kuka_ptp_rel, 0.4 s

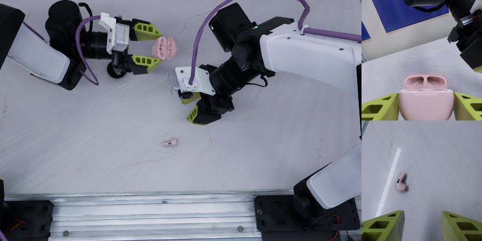R joints 28 90 51 -39 -39 -70, 206 -75 77, -16 63 -76, 97 23 -2, 36. L joints -23 125 51 73 70 18, 332 -11 117, -6 -100 -3, -96 6 -27, 50. Camera -98 -51 706, 41 -1 -91, -2 -100 0

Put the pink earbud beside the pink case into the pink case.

R: PTP_REL {A1 -0.09, A2 3.62, A3 -3.27, A4 1.85, A5 -5.35, A6 -5.65}
R: GRIP(36.0)
L: GRIP(8.5)
